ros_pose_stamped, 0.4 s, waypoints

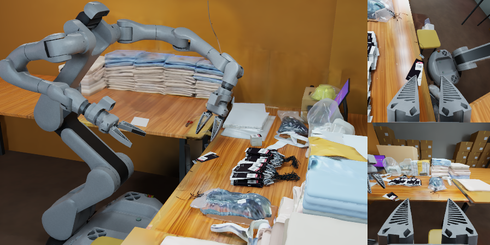R 326 -266 184, 91 -1 -41, 0 -100 3, 119. L 509 90 93, -30 -36 -89, -94 24 22, 75. Camera 1060 -1733 850, -32 88 -34, 94 34 0
right_pose: {position: {x: 0.3257, y: -0.2661, z: 0.1839}, orientation: {x: 0.841, y: 0.008, z: 0.541, w: 0.012}}
right_gripper: {position: 0.1191}
left_pose: {position: {x: 0.5092, y: 0.0904, z: 0.0927}, orientation: {x: 0.613, y: -0.753, z: 0.044, w: 0.236}}
left_gripper: {position: 0.0749}

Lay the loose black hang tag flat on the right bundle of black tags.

left_pose: {position: {x: 0.5389, y: 0.0454, z: 0.0452}, orientation: {x: 0.518, y: -0.839, z: 0.086, w: 0.141}}
left_gripper: {position: 0.0747}
